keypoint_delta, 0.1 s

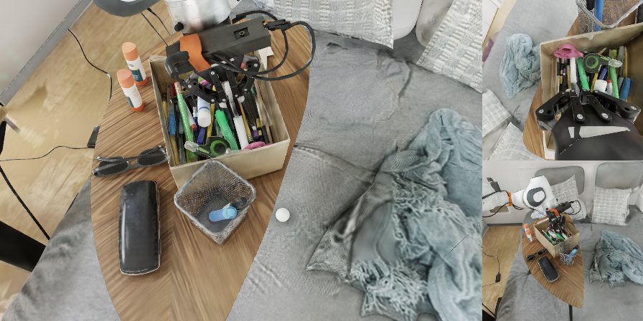R -13 570 392, 26 91 -32, -95 20 -23, 10. Camera 648, 0 89 45, 100 0 0

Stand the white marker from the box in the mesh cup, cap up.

R495477502492501500512498505
